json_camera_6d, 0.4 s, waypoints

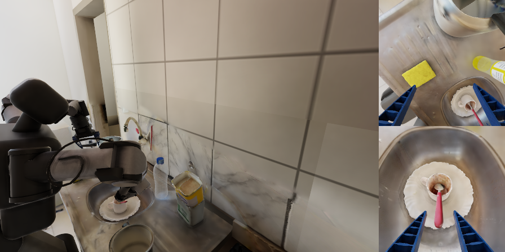R -348 396 978, -43 58 69, 74 -22 64, 46. L -669 133 1212, 10 88 47, 96 -21 20, 98. Camera 698, 0 -95 -30
{"right": {"position": [-0.348, 0.396, 0.978], "rotation": [-0.519, -0.788, 0.330, 0.736, -0.217, 0.641], "gripper": 0.046}, "left": {"position": [-0.669, 0.133, 1.212], "rotation": [-0.275, -0.427, 0.862, 0.957, -0.213, 0.200], "gripper": 0.098}}

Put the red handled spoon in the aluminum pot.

{"right": {"position": [-0.341, 0.402, 0.968], "rotation": [-0.519, -0.775, 0.360, 0.742, -0.199, 0.640], "gripper": 0.045}, "left": {"position": [-0.669, 0.133, 1.212], "rotation": [-0.274, -0.428, 0.861, 0.957, -0.211, 0.199], "gripper": 0.098}}
